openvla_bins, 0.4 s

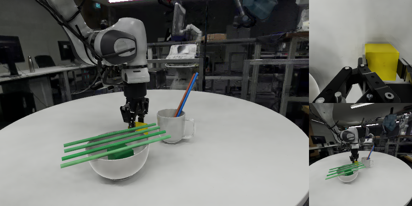R -59 85 654, 2 96 28, 49 -25 83, 48. Camera 300, -4 -96 -28

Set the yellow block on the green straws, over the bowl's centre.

127 118 124 129 128 128 24
